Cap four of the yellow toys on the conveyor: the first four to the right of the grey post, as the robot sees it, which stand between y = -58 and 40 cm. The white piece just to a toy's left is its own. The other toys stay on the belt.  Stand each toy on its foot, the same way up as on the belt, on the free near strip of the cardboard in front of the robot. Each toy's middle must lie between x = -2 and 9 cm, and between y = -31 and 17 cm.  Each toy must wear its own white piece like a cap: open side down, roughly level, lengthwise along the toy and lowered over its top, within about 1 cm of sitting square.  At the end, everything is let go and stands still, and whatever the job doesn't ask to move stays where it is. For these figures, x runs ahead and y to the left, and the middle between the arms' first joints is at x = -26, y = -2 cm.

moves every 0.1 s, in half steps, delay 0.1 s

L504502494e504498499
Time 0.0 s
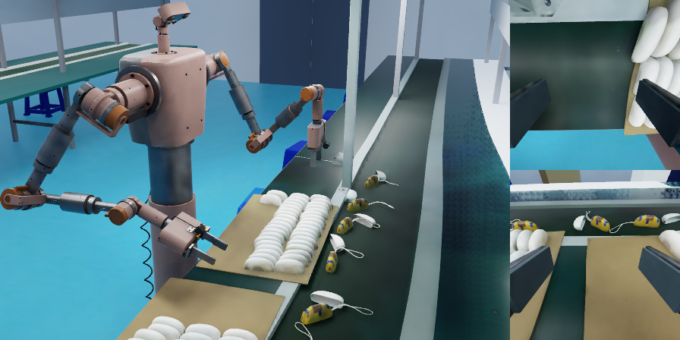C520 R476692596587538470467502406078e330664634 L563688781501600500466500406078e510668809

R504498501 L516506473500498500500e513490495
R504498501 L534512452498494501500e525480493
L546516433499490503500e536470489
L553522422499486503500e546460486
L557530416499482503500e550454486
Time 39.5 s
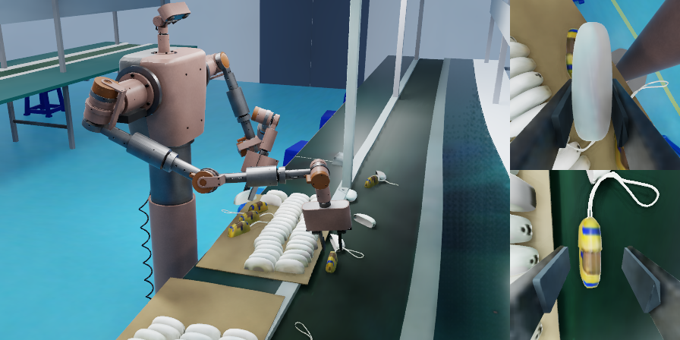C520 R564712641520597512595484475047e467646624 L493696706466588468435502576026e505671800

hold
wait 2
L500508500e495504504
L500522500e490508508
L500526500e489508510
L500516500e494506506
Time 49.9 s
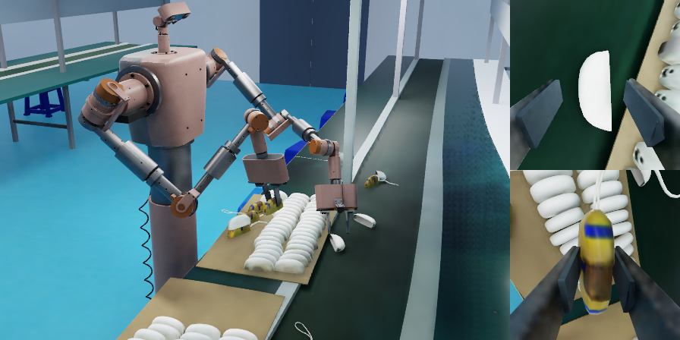C520 R516681654524597501579481442026e446667622 L573714673504587450400500492056e529640781

R418596514497520499490e415554471
R394608525497520499490e397558469
R377606535500518500490e392552471
R374594539503512503490e396542471
R389572535504508505490e414528478
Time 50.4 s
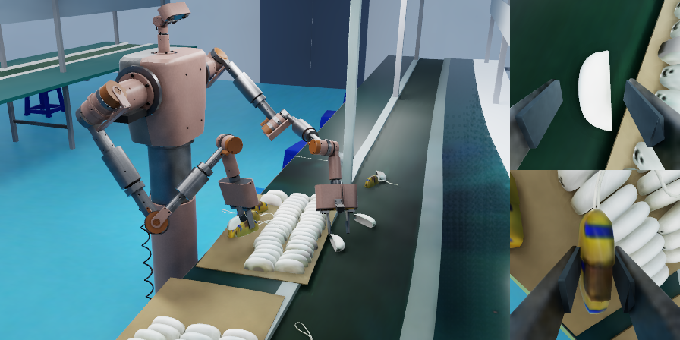C520 R489706661525597497566480428026e426678616 L573714673504587450400500492056e529640781

R426542524e444516486
R469516509e476506494
R494504500
hold
hold
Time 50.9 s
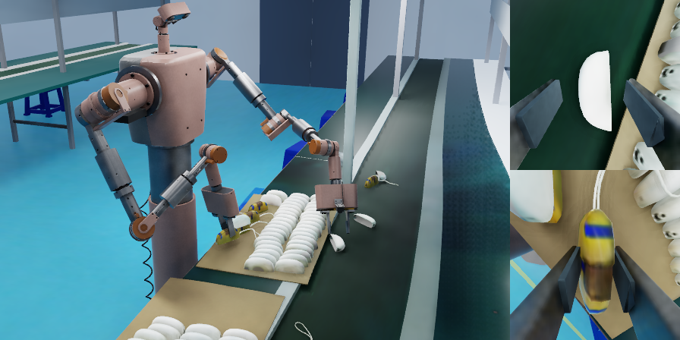C520 R479712665523597497566483427026e416681613 L573714673504587450400500492056e529641780

hold
R500508500 L503508497
R500516500 L504518492
R500516500 L502522493500496500500
R500516500 L499522496e483516487
R500516500 L499522498e483518487
R498516501 L498526501
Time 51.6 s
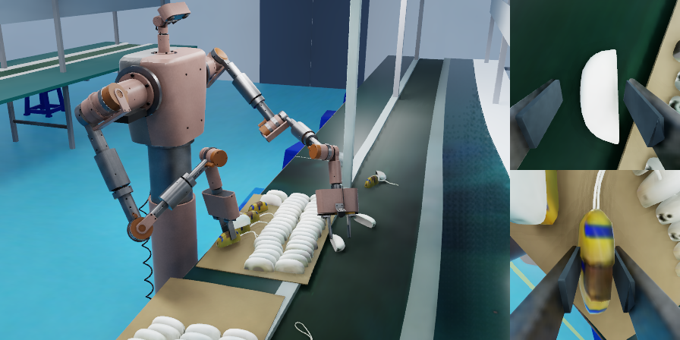C520 R480715665523597498566482427026e415681613 L574720672505587450400501490056e527642778

R497508499 L498524501
L498524501
R500502500502500499519 L497514499500500500460
R500502500502500499519 L499504498500500500460
R500500500500500500510 L500500500500500500465
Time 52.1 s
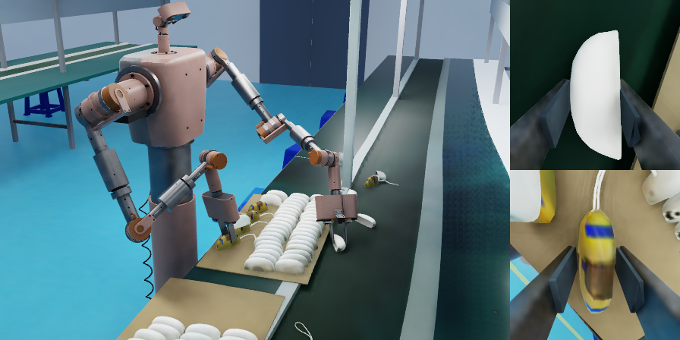C520 R480717665523597498565482426045e414681612 L574724672505587450400500490036e525643776

L500500500500500500465
L500502500500500500465
hold
R501468497500500500507 L500468500
R504436499500500500507 L500436500
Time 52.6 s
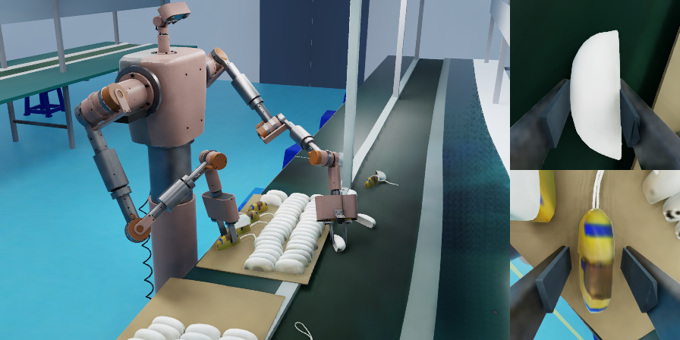C520 R479715664523597497565482426050e415681612 L573722672504587451401499490036e525643777

R521432493513502508500 L501432497498510494490
R535438485525502517500 L502440499497516491490
R548448474530504519500 L503450501497512492490
R554454472530506519500 L503458501498510494490
R555458470530506519500 L500460500498512494490e505498507
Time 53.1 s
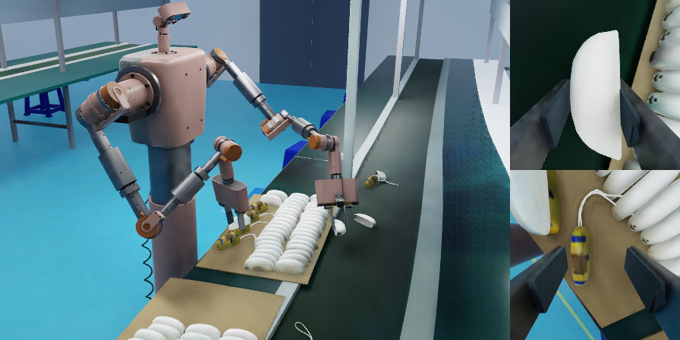C520 R488700660510598517565506424052e427676612 L574707671505585448400505499036e529641782

R554458472530504519500 L500460500498512494490e503500508
R554458472531506521500 L501460497496510495490
R554456472531504521500 L502462499496510495490
R554456472531504521500 L503460501498510494490
R554456472531504521500 L501460502498510494490
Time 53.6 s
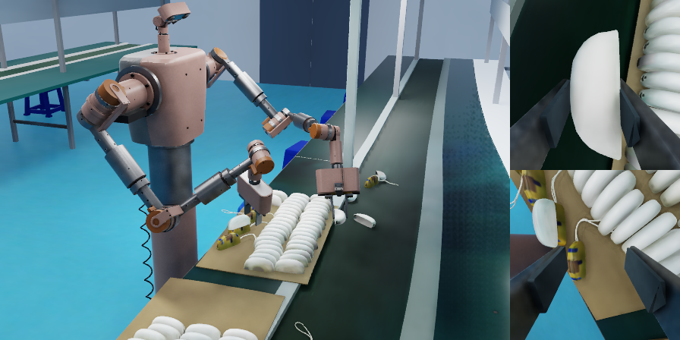C520 R502689653493590543558539429052e440668610 L573697671503584446401510510036e531639784

R552458473531504521500 L500460500497514492490
R551458476531504521500 L502462499497518491490
R538466482531504521500 L502472499495514493490
R528476488531504521500 L500480500496508495490
R513488493517502511500 L500490500
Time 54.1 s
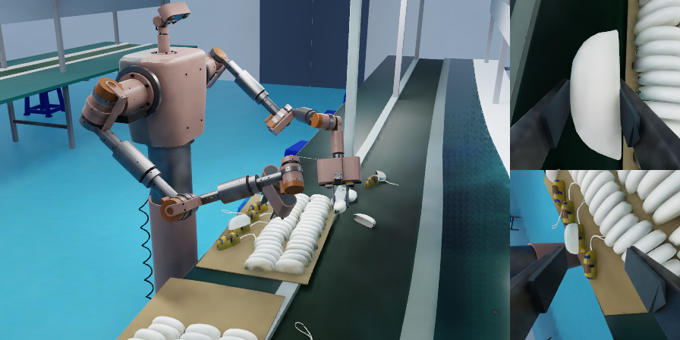C520 R513680647479571567546567442052e452658607 L574688671502582443404517522036e533637786

hold
hold
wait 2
L488508496501506496490e495510498
L451528481497520486490e477538500
L404544464491536476490e453574504
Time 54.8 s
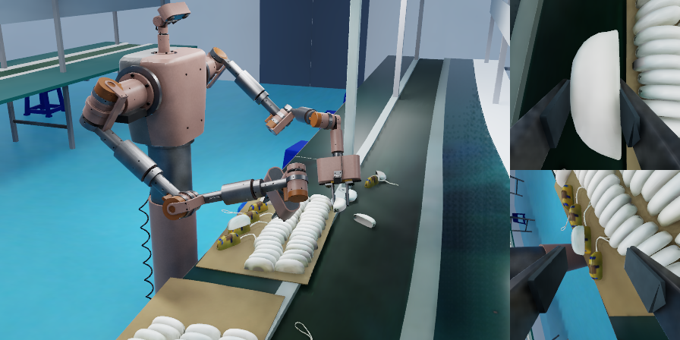C520 R513680647479570568545569443052e453656607 L571690670503582442407523528036e529642787

L360548452485548465490e428602507
L333532447480552461490e406614510
L322504449473550459490e390614514
L333476460469540460490e383602518
L359456474468530465490e390584518
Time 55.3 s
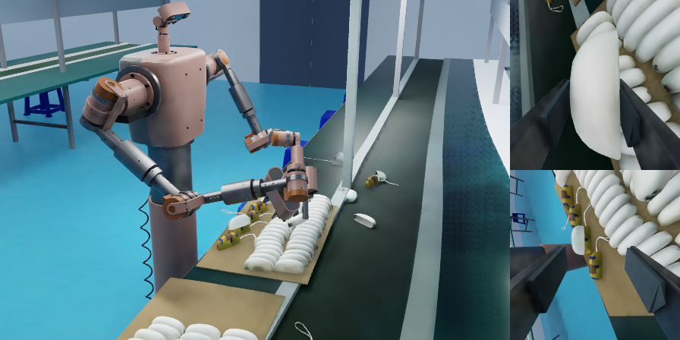C520 R513680647479570568545569443052e453656607 L531694658503567426443562554036e510664789

L395452486474522473490e408560516
L441464496484510485490e442534510
L478486497494502496490e476514504
L494498500
hold
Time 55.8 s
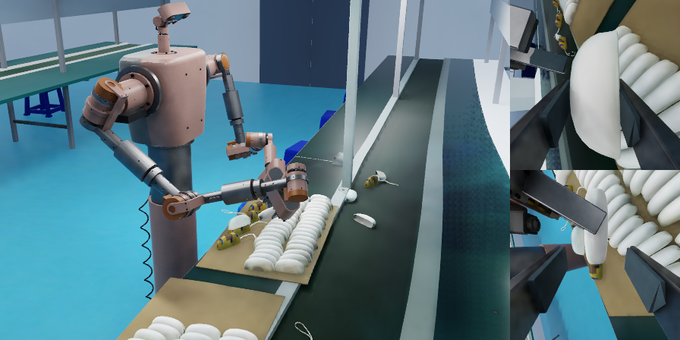C520 R513680647479570568545569443052e453657608 L516687656503557418458575551036e495675791

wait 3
R498518518e493510511
R493548551499498498500e480530528
R489554559e477534531
R491530533e485520518
R496508508
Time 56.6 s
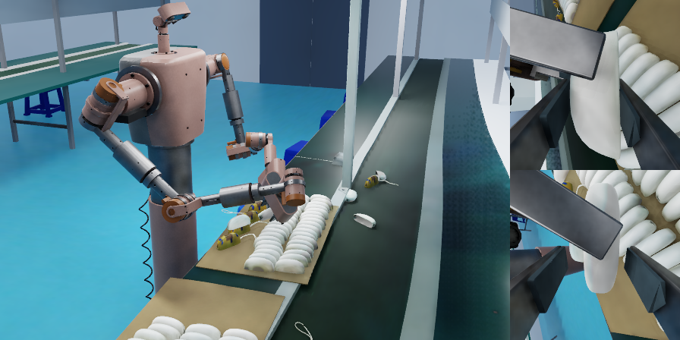C520 R511687656478570568547569445052e451661611 L516687656503557418458575551036e495675791

hold
hold
hold
R500500500500500500460
R500500500502500499460
R500500500502500499469
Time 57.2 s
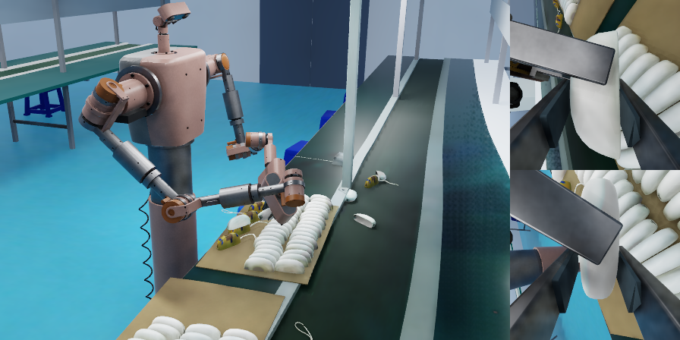C520 R512688656479571568546568444026e450661612 L516687656503557418458575551036e495675791

R500500500500500500475
R501498502500500500475
R499500503500500500475
R500500500
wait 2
L500498500500500500523
L502500499500500500523
L501480527500500500515
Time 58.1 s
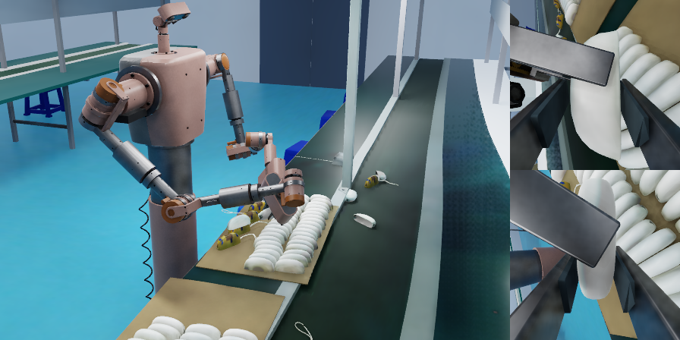C520 R512688656479570568546568444026e450661612 L516687656503557418458575551058e496675792

L501460555
L528444562507492508500
L555438559514482516500
L560442542517478517500
L551452531519478517500
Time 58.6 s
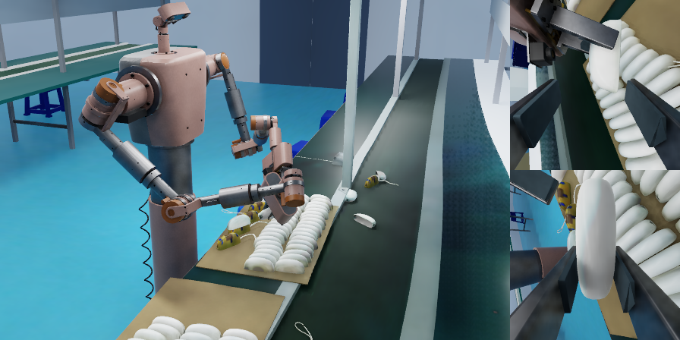C520 R512688656479570568546568444026e450661612 L525675670506565424445565552058e501672794

L528472513512488509500e543468485
L509488501e527482503
hold
hold
hold
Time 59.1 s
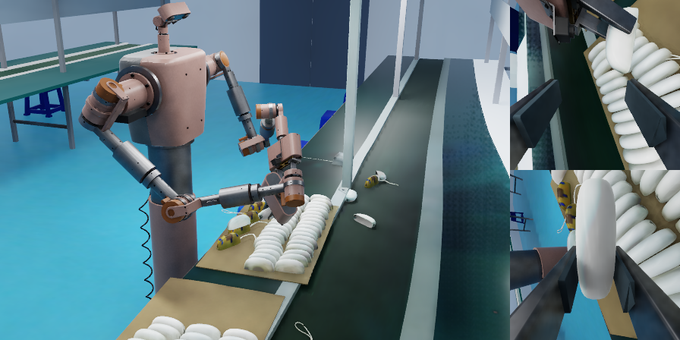C520 R512688656479570568546568444026e450661612 L528671671507569428439561551058e508667791

L504504499501500502500e503498501
L515520499505494507500e510492499
L532538501510488511500e518486498
L550556503515482514500e528478496
L568570507519474519500e534470494
L584580517523468522500e540464494
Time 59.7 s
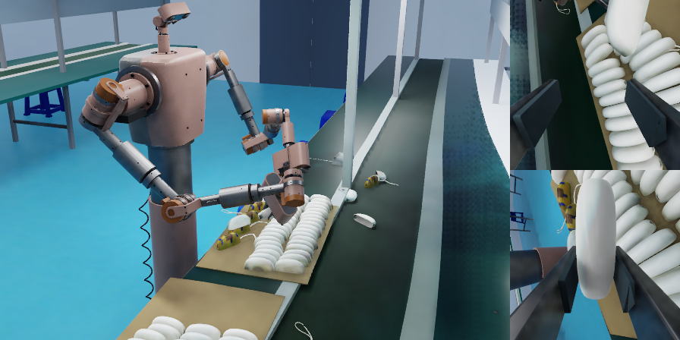C520 R512688656479570568546568444026e450661612 L537683672507577437426547548058e513663790

L599584526523460524500e545458495
L610584539524454525500e547452494
L619580555524450525500e547448494
L626572568523446524500e547446496
L628560580521442522500e545442497
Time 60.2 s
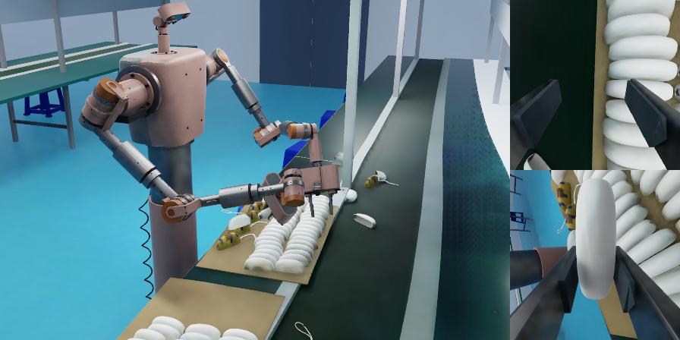C520 R512688656479570568546568444026e450661612 L566705684510591459403518516058e524651789

L625550587518438521500e542444498
L618538594515438518500e537444497
L608528595514442514500e534448501
L595518594511446513500e529450498
L580510582508452510500e525456499
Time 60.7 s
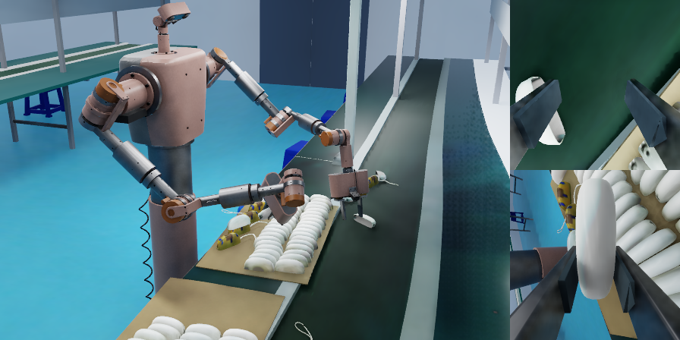C520 R512688656479570568546568444026e450661612 L595714708512597478407502462058e533638788

L563504569505460509500e519462500
L545500554505470507500e513472500
L526500531503482503500e506484500
L510500511e503496501
hold
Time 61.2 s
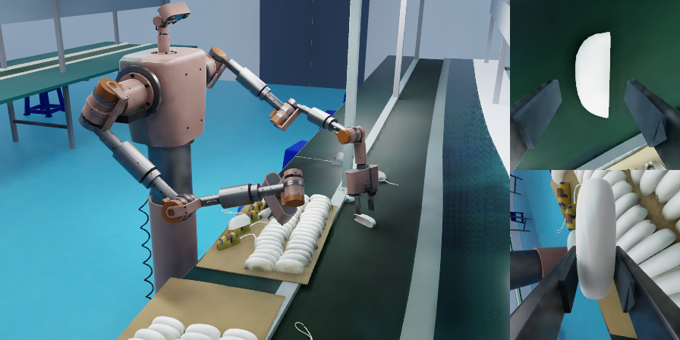C520 R512688656479570568546568444026e450662612 L605715720512598484419500441058e537631788

hold
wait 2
R482504496494500494490
R462510490488500490490
R453512487487500488490
R453512487485500486490
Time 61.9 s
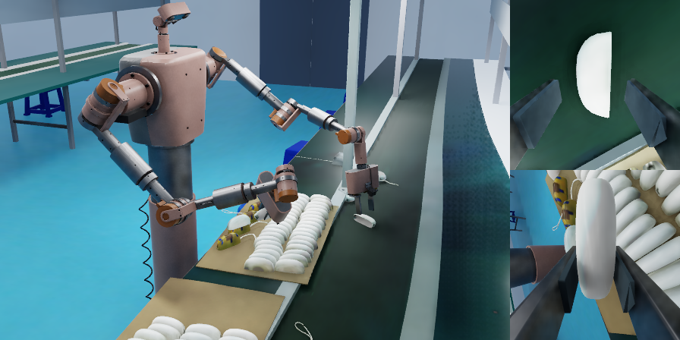C520 R506688655484575564551562440026e444666611 L605715720512598484419500441058e537631788

R453512487485500486490
R451510488485498488490
R451510488485498488490
R453512487485500486490
R453512487485500486490
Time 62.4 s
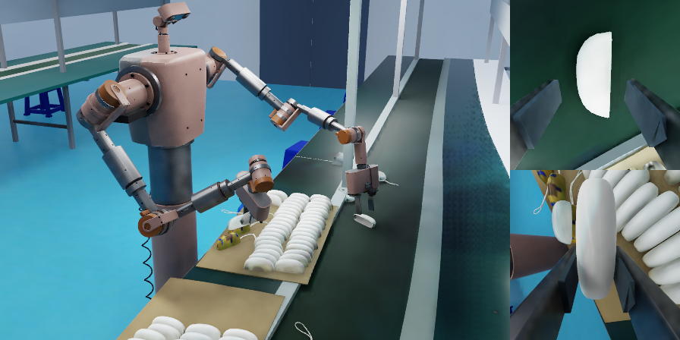C520 R494691651493585552558546432026e431673608 L605715720512598484419500441058e537631788

R453510487485500488490
R453510487485500488490
R453510487485500488490
R453512487485500488490
R457510488487500488490
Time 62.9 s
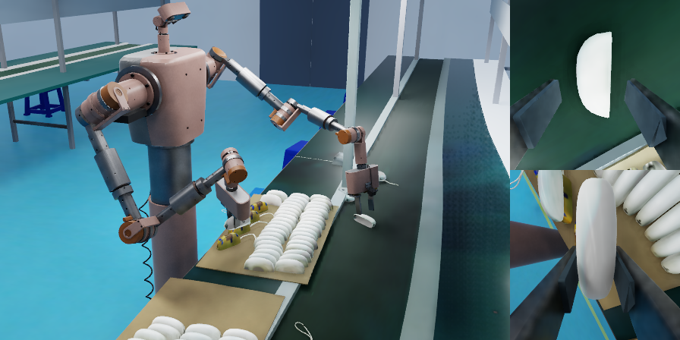C520 R481693648503592540562530427026e419677605 L605715720512598484419500441058e537631788

R472506493491500493490
R483504495491500493490
R488504496488500490490
R488504496485500488490
R488504496485498486490
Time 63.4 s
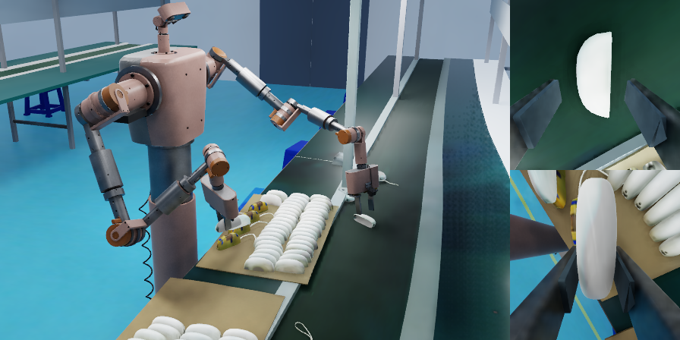C520 R476695646512595530564516424026e411679603 L605715720512598484419500441058e537631788

R488504496485498486490
R488506496485500488490
R491508499488500491490
R494510500491500493490
R497512499494500496490
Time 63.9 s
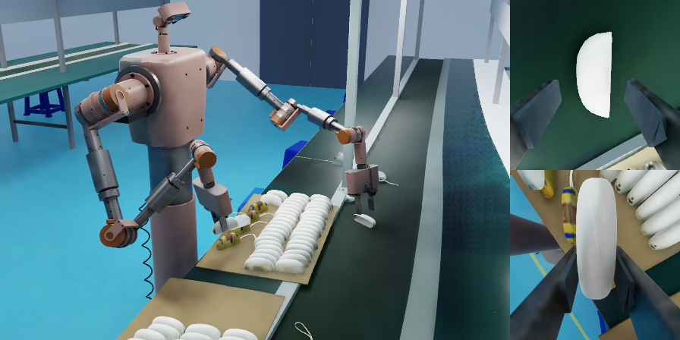C520 R474696646521596519565501424026e406680602 L605715720512598484419500441058e537631788

R497514499
R499512498
R500512500
R500508500
hold
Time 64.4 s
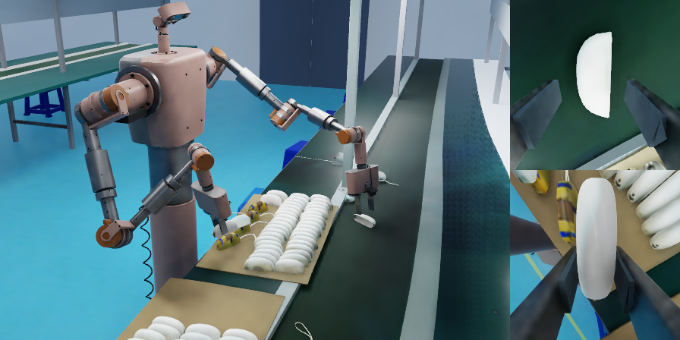C520 R474699645522596518565500424026e404680602 L605715720512598484419500441058e537631788

hold
hold
R505518532e500506519
R514548593502498499490e502518554
R511552609e501520563
R501526561e499510534
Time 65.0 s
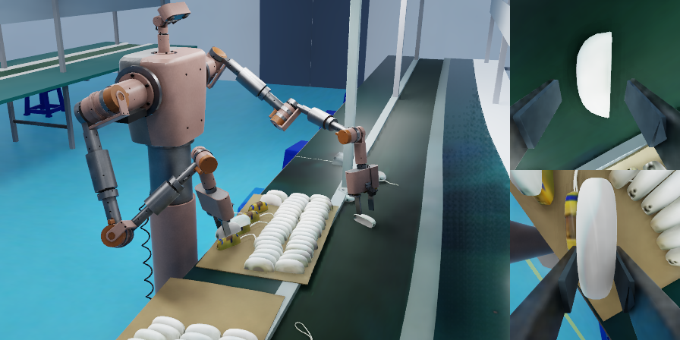C520 R476706659522596518565500424026e404682607 L605715720512598484419500441058e537631788

R500504517
hold
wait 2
R499506498
R499510498
R500510500
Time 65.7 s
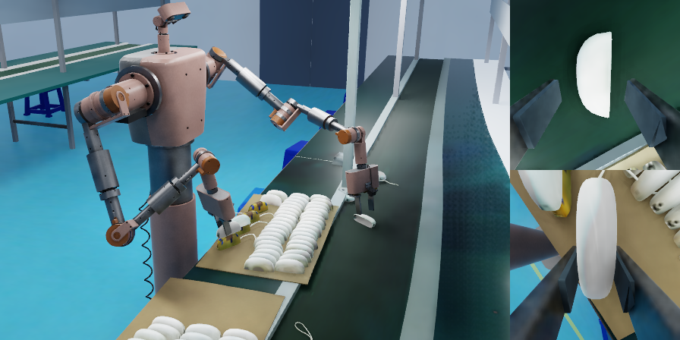C520 R476708661522596519565500424026e403683611 L605715720512598484419500441058e537631788

R500510500
R500510500
R500512500
R498510501
R498508501
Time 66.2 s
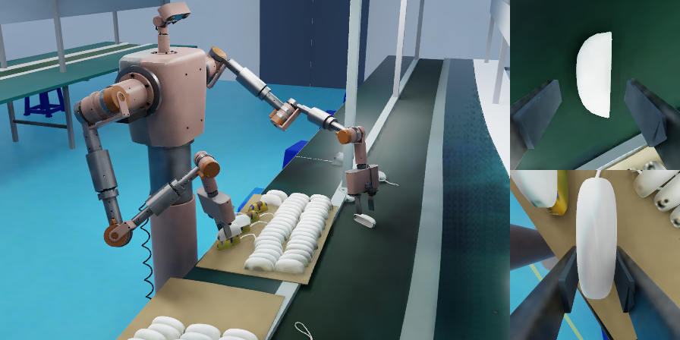C520 R476710661522596519565500424026e402683610 L605715720512598484419500441058e537631788

R500508500
R500508500
R500508500
R500506500
R499508498
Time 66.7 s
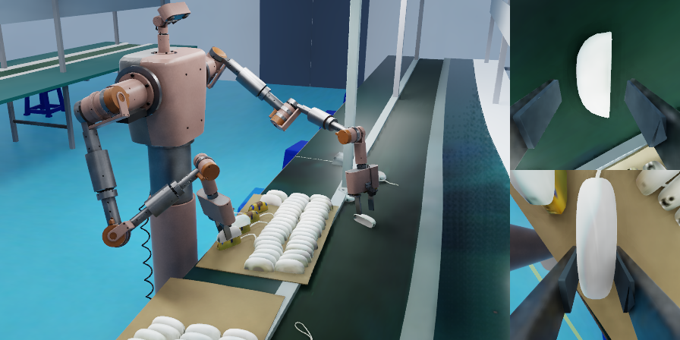C520 R476712661522596519565500424026e401683610 L605715720512598484419500441058e537631788

R500500500
R500500500
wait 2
R500502500500500500519 L501508497
R500502500500500500519 L503518497
R499500498500500500511 L502522499
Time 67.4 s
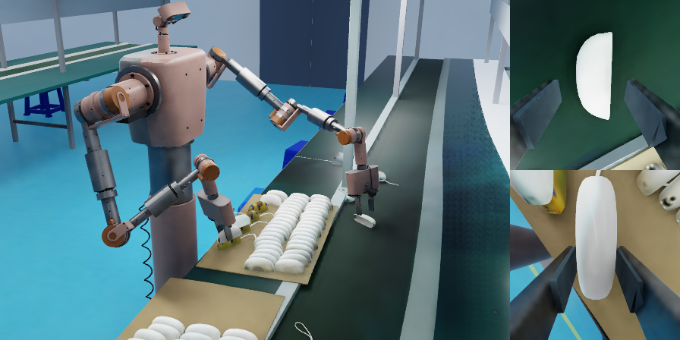C520 R476712661522596519565500424045e400683610 L605717720512598484419500441058e536631787

L500522500
L500524500
L499524498
L500522500
L500522500
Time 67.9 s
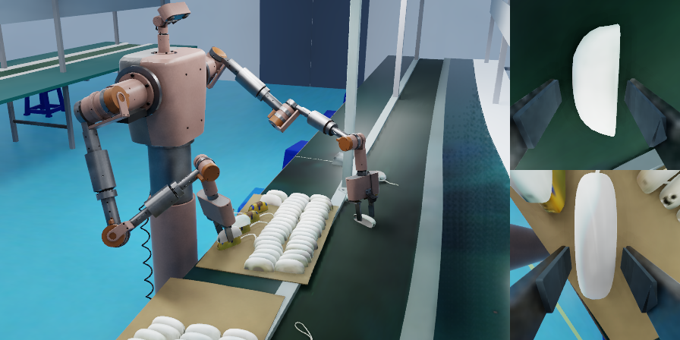C520 R476712661522596519565500424045e400683610 L606723720512598484419500441058e535631783

L498514501500498500460
L498504501500498500460
L500500500500500500463
L500500500500500500465
L500500500500500500465
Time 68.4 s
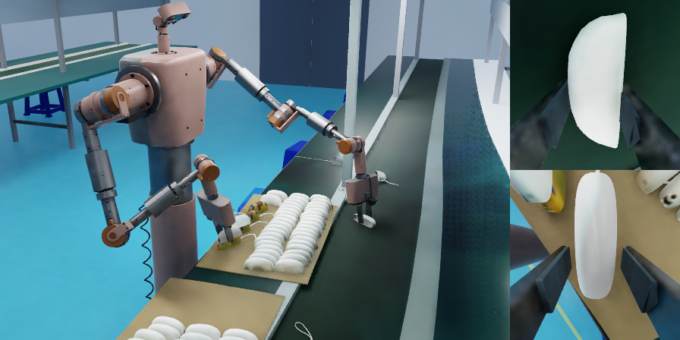C520 R476712661522596519565500424045e401683610 L605725719512598484419500441036e535631783

L500500500500500500465
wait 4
R501476502 L499476498
R503452501 L497452499
R520440501508502504507 L481440488499510496490
R532438501513504508507 L463442479497520492490
R549440502519508510500 L449446471497526492490
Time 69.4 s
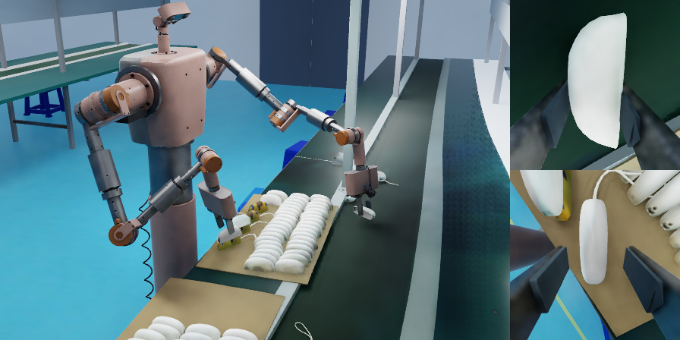C520 R479702661519596523564506423051e410682612 L601713716513597481416501446036e536633789

R560444502524510513500 L442448470497526492490
R571446502529510515500 L442448468497526491490
R577446502529510517500 L440450468499528490490e488528513
R580446503530510519500 L439452466499528492490e484528502
R580446503529510517500 L439452465497526492490
